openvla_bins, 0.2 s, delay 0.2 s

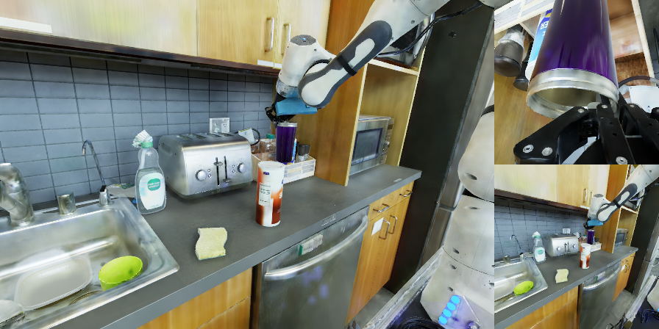R 122 -160 953, -10 55 83, -98 8 -17, 10. Camera 494, 4 -96 -28

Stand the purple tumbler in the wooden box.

122 144 140 128 128 128 0
